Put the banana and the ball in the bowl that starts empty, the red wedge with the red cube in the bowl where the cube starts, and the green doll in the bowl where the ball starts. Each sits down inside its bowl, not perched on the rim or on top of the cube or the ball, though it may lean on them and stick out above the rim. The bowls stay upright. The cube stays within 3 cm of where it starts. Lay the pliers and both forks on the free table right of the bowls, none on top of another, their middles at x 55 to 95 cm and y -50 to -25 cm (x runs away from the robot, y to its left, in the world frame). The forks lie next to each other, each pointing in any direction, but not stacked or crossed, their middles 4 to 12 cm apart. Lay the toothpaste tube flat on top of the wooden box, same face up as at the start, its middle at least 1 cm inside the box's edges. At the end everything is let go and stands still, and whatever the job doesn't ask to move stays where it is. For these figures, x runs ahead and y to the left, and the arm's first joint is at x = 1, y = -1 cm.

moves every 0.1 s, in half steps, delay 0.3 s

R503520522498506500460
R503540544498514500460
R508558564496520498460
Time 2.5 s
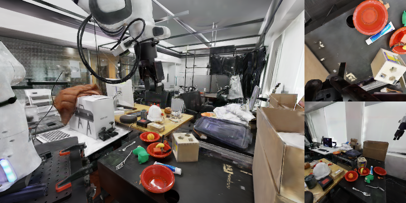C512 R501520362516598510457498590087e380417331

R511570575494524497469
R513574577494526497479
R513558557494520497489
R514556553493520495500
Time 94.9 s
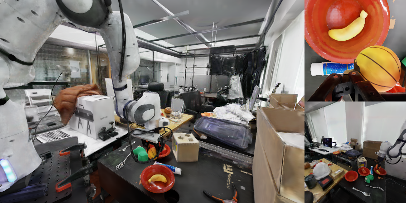C512 R502610396502600504413500550052e449454352

R517534458498490500490
R516540466500492500490
R517540476502492500490
R520538485502492498490
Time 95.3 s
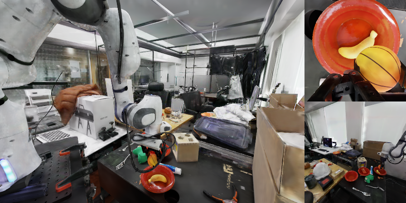C512 R502613385501600501412500548052e450454348

R521534493502492498490
R524532499502492496490
R527528505502494496490
R529528507502494496490
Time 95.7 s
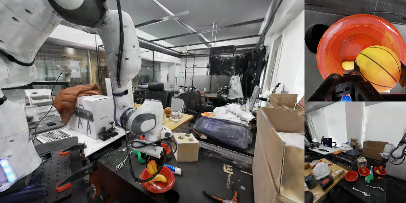C512 R501617379499600500412499547052e452456346

R531528506502494498490
R531528510502494496490
R531526510502494496490
R531524510502494496490
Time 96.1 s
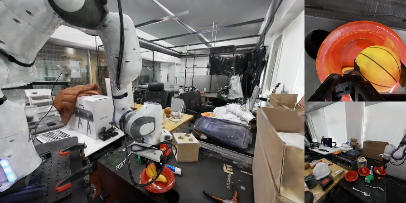C512 R500619377499600500411499546052e453458345

R532522512502494496490
R532520514502494496490
R530518515502494496490
R530516515502494496490
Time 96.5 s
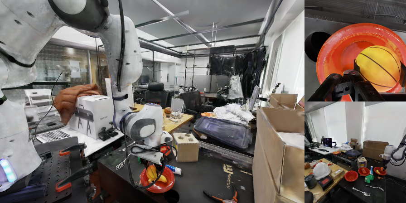C512 R500621376499600500411499546052e454459345

R530516515502494496490
R530514515502494496490
R526514513502494498490
R518512512
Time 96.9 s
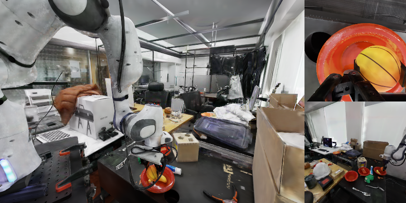C512 R501621376499600500411499546052e454460345

R509508509
R503502508
R498496504
R496494502
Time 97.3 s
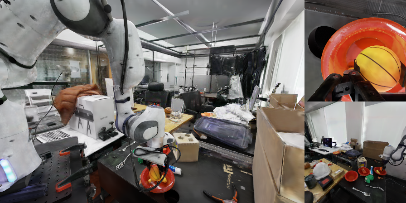C512 R504623377500600500410500544052e455462345

R496494498
R496494497
R495494495
R495494495
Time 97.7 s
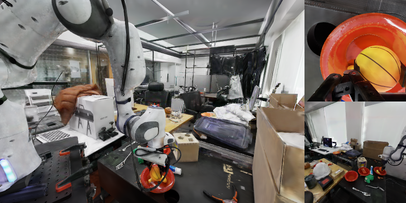C512 R504624378501600501410500543052e456463345

R495494495
R496494497
R496494497
R496496497
R496496497
R496496498
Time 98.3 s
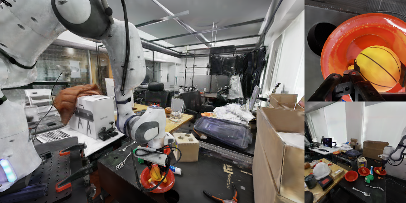C512 R505624378500600501410500543052e456463345

R496496498
R496496498
R496498498
hold
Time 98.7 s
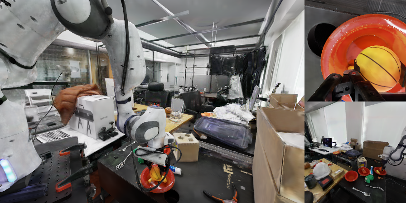C512 R504624378500600501410500543052e456463345

hold
hold
hold
hold
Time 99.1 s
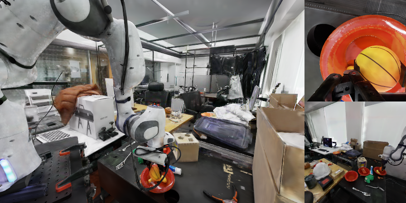C512 R504623378500600501410500543052e455462345

R508518501
R514534500
R514536500
R516548500
R518554502
R518554502498500498490
R519552504
R521548506
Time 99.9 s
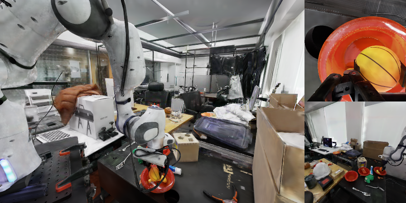C512 R503625377499600501410499543052e456464345

R521542508
R521538508
R519538506
R519536506
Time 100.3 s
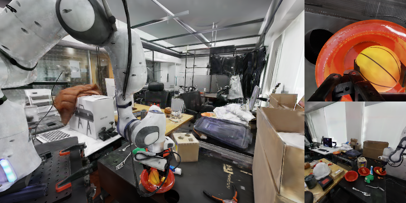C512 R503629377498600500410498543052e457467345

R519534506
R515532506
R511530505
R511528507
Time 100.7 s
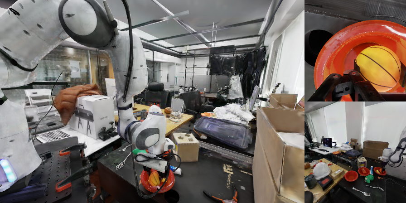C512 R503631377498600499410498543052e458469346

R513526507
R515524508501500494490
R517522508501500494490
R517522508501500494490
